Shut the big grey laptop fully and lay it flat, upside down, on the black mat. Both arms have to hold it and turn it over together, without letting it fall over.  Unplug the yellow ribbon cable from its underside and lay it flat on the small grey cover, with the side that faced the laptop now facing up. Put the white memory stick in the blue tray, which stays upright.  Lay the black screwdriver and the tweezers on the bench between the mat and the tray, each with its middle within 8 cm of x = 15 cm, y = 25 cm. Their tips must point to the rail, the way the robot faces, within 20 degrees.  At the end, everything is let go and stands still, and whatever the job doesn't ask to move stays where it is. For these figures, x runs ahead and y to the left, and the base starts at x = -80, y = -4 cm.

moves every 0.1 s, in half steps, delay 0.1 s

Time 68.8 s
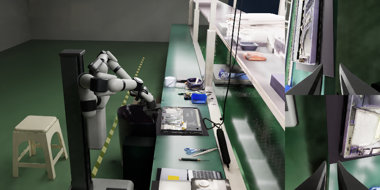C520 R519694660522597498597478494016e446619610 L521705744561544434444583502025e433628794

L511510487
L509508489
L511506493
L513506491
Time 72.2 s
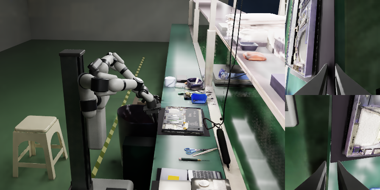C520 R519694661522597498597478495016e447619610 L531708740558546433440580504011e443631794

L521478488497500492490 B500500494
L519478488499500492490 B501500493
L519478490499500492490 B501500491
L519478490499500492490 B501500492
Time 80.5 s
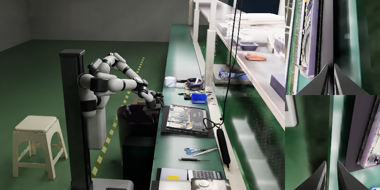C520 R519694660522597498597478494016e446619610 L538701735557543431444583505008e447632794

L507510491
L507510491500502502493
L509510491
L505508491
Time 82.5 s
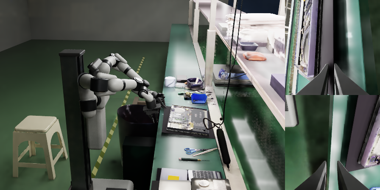C520 R519694661522597498597478494016e446619610 L540703735557544430444583506008e449633794

L499522494
L499520494
L499516494
L499512494
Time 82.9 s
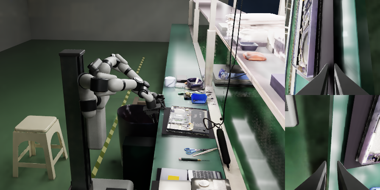C520 R519694661522597498597478494016e446619610 L540705735557544430444583506009e450634794

L499512494
L499512494
L499512494
L499510494
L499510494
L499510494
L499510494
L499510494
L499510494
L499510494
L499510494
R497496494504502500500 L497514494500502502514
R495494488510502499500 L494518497500502502508
R490488475518506500500 L482512504500502502505
R487482467524506500500 L469512511
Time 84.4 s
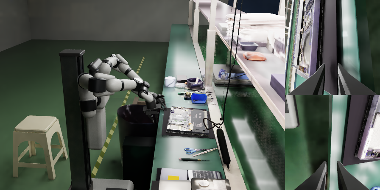C520 R518692658522597504597478491016e440619608 L540705735557543430445583506017e449633794

R482482460528508499500 L463484512
R480482456530510501500 L465454515
R485488473520506502500 L480468520
R485490473518506502500 L483486508511494511500
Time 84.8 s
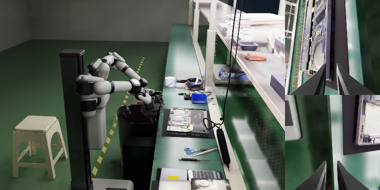C520 R516688650525595519596479482016e427620604 L536694734557540428447585506016e443630794

R481488474522504502500 L479482486516494521500
R485488465520508502500 L480474482514496517500
R484484461522508502500 L490492477518492518500
R480480458528508501500 L490512463527490527500
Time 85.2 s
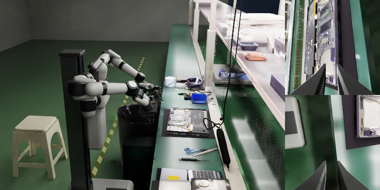C520 R512685646524591533596483478016e417621603 L533688728554552434438578511016e437626793

R486488463518508500500 L487514469518496520500
R484488461518508502500 L491510465518498520500
R476482464528506503500 L492518459523492530500
R484488461518508502500 L490510463516496520500
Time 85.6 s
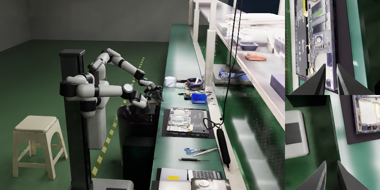C520 R509680640526584548595487471016e409621604 L533686719549568445427567518016e439624792

R484490455518508502500 L488512459518498518500
R474484460526506501500 L488522459525490528500
R480490462518508502500 L490514463516498520500
R480490458518508502500 L484516455516500521500
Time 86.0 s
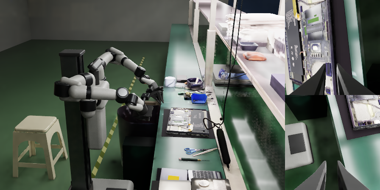C520 R506677630530578555593490463016e402622605 L531683707543577452422558524016e448622788

R472480461526504501500 L488526459525490530500
R478490460520508502500 L490518461518496520500
R483494466514508503500 L488518457516498521500
R481490474518504502500 L488528461523490528500
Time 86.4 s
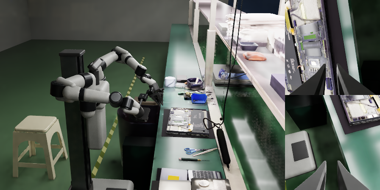C520 R502673624532569565591496460016e398623607 L530684699534587464414544526016e460619781

R486492477514502503500 L490520459518496520500
R488500479508504503500 L483524455518498520500
R491500493506500501500 L488532459523490526500
R493502493 L490524457518494520500
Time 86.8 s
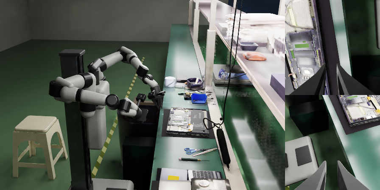C520 R500671621533564569591498459016e396623607 L529685688524594477408530526016e471618770

R493504495 L479526452518498522500
R494504497 L486530463521492524500
R496504498 L492526461518492520500
R496504500 L486524477512496515500
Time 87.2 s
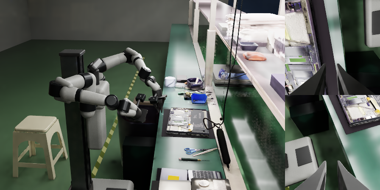C520 R500671620533564569591498458016e396623607 L526687676513598487405517528016e479617756

R496506500 L493522489511494513500
R496504500 L497520494512492515500
R498504500 L497520488511494513500
L493520491511496511500
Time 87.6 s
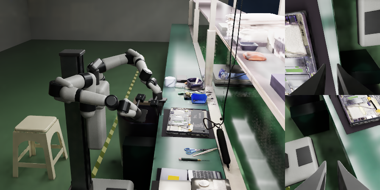C520 R500671621532564570591499458016e396623607 L524688671508599492404509528016e482617748

L498518498509494509500
L500518502509494507500e512514483
L500518504509494509500
L500518498507496509500
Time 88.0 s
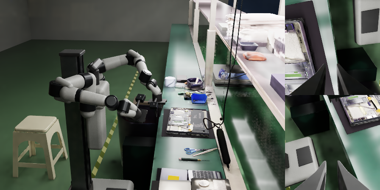C520 R500672621532564570591499458016e396623607 L523688668506600496404506527016e484617742

L500522502507494509500
L501520508507494507500
L501520514505494508500
L504518518505494506500
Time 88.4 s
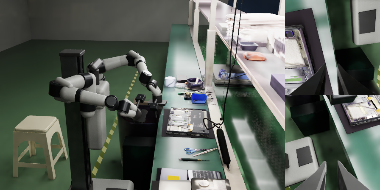C520 R500672620532564570591499458016e396623607 L522689666504600498404504527016e484617739

L506518519505494506500
L504518518505496506500
L504518518505496506500
L501514514502496504500
L503508510
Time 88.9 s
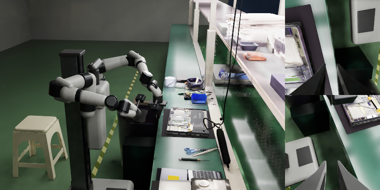C520 R500672620532564570591499458016e396623607 L523690667502600499403502526016e484618739

L503506506
L500504502
hold
hold
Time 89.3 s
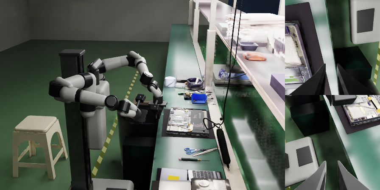C520 R500672620532564570591499458016e397623607 L523691668501600499403502525016e485618739

hold
B505499501
B510498503
B515497504
B518495504
B519495504
B519494504
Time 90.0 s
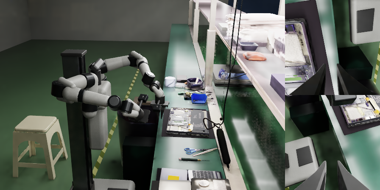C520 R504672620532564570591499459016e401623606 L527691667501600499403502524016e488618739

B518494504
B518494504
B518495504
B519495504
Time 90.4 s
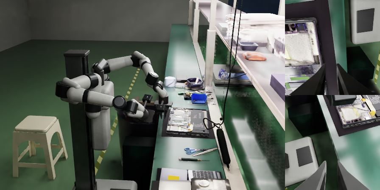C520 R509672619531564570592499460016e406623604 L532691667501600500403502523016e493618738

B519495504
B519495504
B519494504
B519494504
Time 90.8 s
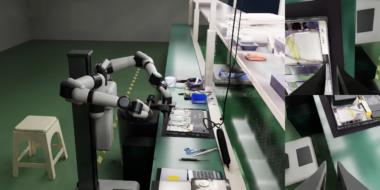C520 R515672618531564571592499461016e412623602 L537691666501600500403502523016e497618737

B519494504
B518495504
B518495504
B518495504
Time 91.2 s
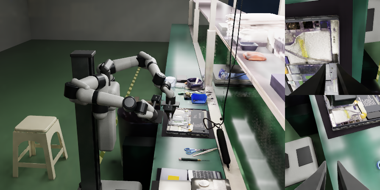C520 R520672617530564571592499462016e418623601 L542691665501600500402502522016e502618736

B519494504
B519494504
B519494504
B519495504
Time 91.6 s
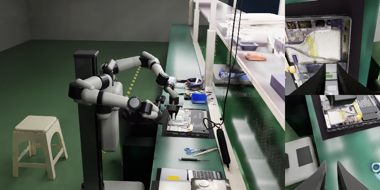C520 R526672617529564571593499462016e423623599 L547691665501600500402502521016e506618735

B518495504
B518495504
B518494504
B519494504
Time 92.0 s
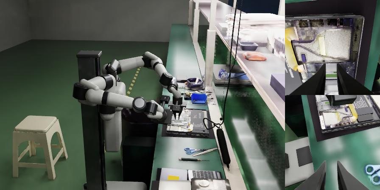C520 R531672616529564571593499463016e429623597 L552691664501600500402502520016e511618734

B519494504
B519495504
B519495504
B519495504
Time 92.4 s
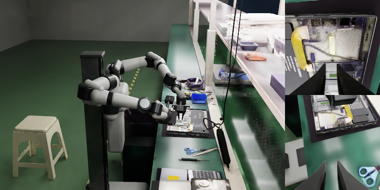C520 R537672615528564572593499464016e435623596 L557691664501600500402502519016e515618733

B518494504
B518494503
B518494504
B519495504
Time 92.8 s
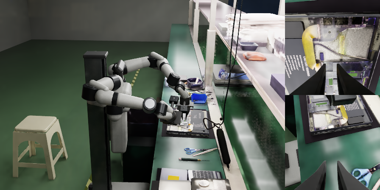C520 R542672614528564572594499465016e440623594 L562691663501600500402502519016e520618732

B519495504
B519495504
B519494504
B518494504
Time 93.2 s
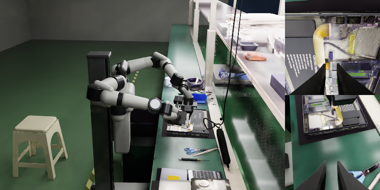C520 R548672614527564572594499465016e446623593 L567691663501600500402502518016e524618731

B514495503
B509497501
hold
hold
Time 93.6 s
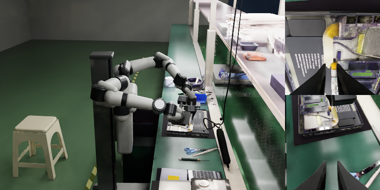C520 R551672613527564572594499466016e449623592 L571691662501600500402502517016e527618731

hold
hold
L498514504500502500507
L494526508500502502507
L490536510
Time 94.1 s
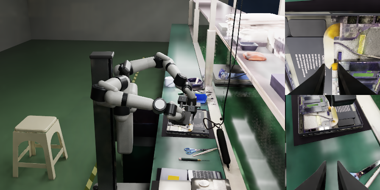C520 R551672613527564572594499466016e450623592 L570693662501600500402501518022e528619731

L494532510
L496524508
L494520508
L494518506
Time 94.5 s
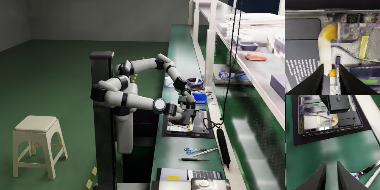C520 R551672613527564572594499466016e450623592 L570698664501600500402501519022e529622732

L500516504
L504516502
L508516500
L508512500
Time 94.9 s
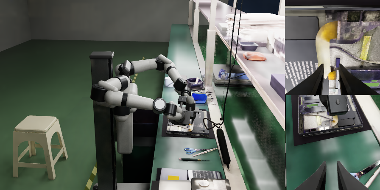C520 R551672613527564572594499466016e450623592 L570700665500600500401500517022e530623733

L504506500
hold
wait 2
L502506498
L504510498
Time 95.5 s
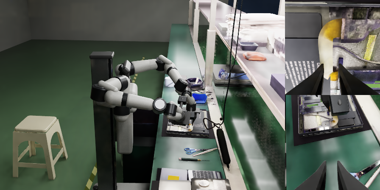C520 R551672613527564572594499466016e450623592 L571701665501600500401501517022e530624733

L502512498
L504510500
L506506498
L510504498
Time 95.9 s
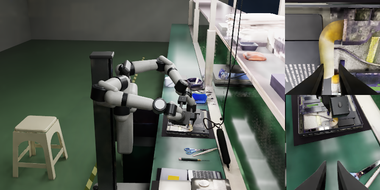C520 R551672613527564572594499466016e450623592 L572702665501600500401501517022e531625733

L506506500
L500508502
L498508502
L498510502
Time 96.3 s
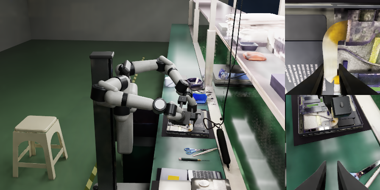C520 R551672613527564572594499466016e450623592 L572702665501600500401501517022e531625732

L498512502
L498512502
L498510502
L498504502
L498504502
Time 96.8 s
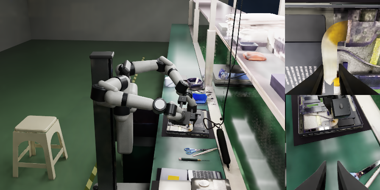C520 R551672613527564572594499466016e450623592 L572703665501600500401501517022e531625732

hold
hold
hold
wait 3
R500500500502500500520 L500500498500502500490
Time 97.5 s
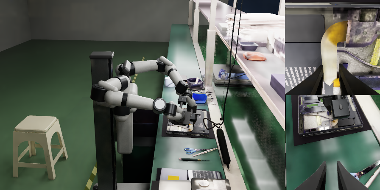C520 R551672613527564572594499466016e450623592 L572704665501600500402501517022e531625732

R500500500502500500520 L502500498500502500490
R500502498500500500511 L500500500502500502495
L502500500500500502495
L500490500500500500495
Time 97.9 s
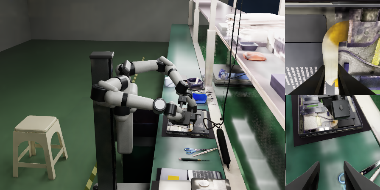C520 R552671613527564572594499466036e450623592 L572704665501600500402501517018e531625732

L500480500500500500505
L500458500
L498438496
L498436502484500500500
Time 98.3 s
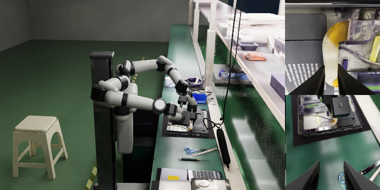C520 R552672613527563572594499466036e450623592 L571699665499600501402499518018e530624735

L504442508468498501500
L509458526462492501500
L509472530460492503500
R502498514504498500500 L503476524460494505500
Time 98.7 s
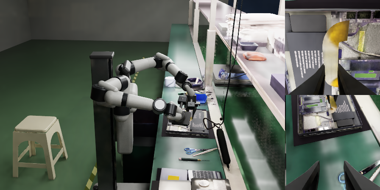C520 R551672613527563572594499466036e450623592 L570691667498597477401502517018e525624747

R507496526506496500500 L506474522460494503500
R513494550512494498500 L507474524462494503500
R520490568516490498500 L505474524462492503500
R522490578516488496500 L506472522464492503500e467532563
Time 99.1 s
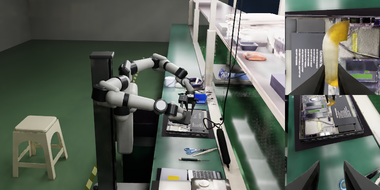C520 R553670620524558578595502469036e452623591 L570686670495587451401503514018e520629762

R524490579516488496500 L506476522468494503500e469530553
R519494564514492498500 L506484518476496501500
R517494564514492498500 L504484518476494501500
R520490570514490496500 L504474514470496501500
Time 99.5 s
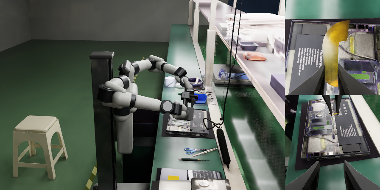C520 R557669632520549585597503475036e459623589 L569683673495575434401502511018e514634771

R517492566512490496500 L508478516474496501500
R517492566514492496500 L508482520476494501500
R522488570516492496500 L504476516472496501500
R517490564514490498500 L506480518476494501500
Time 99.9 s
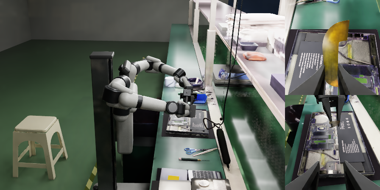C520 R561667644516540590598503482036e466623588 L569679676494561421400502509018e509636777

R515490566514490498500 L506482518476494501500
R522486572516492496500 L504474516472496501500
R517488564512492496500 L506480518476496501500
R513490562512490496500 L504482518478496500500
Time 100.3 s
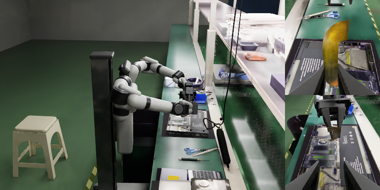C520 R564666656510531595599503489036e475625587 L570676679496546411400502506018e504638780

R517486560514492496500 L502480514476496500500
R517490556512494498500 L502480514478496500500
R511492540508496498500 L504488512486498500500
R511492530506498496500e524516494 L502488510488500500500
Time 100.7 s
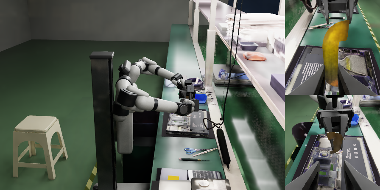C520 R565665666504524597600503495036e483627586 L569674681497533406400501503018e501640782

R513490528506498496500e524516494 L502486510486498500500
R505498528506496500500 L504486512488498500500
R504502522 L504490510490498500500
R506496520504500500500 L504490506490498500500
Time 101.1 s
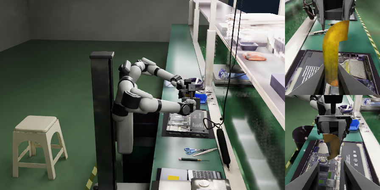C520 R567664670502520598600502497036e486629586 L569672682497524403400500503018e500640783

R506494516 L504492508494498500500
R506494518504498498500 L502492508494498498500
R506492518 L502490508492500498500
R506492518504500498500 L502494506494500500500
